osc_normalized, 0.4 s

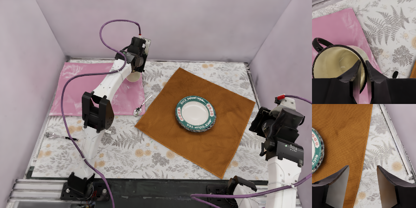R 241 -398 201, 75 -29 -59, -36 -93 0, 49. L 584 116 132, 69 -10 -72, -25 -96 -10, 9. Camera -96 28 878, 52 -1 -85, 2 -100 2

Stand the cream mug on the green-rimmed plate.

[0.000, 0.000, 0.000, 0.000, 0.000, 0.000, -0.07, -0.362, -0.430, 0.091, 0.002, 0.012, -0.237, 1.00]
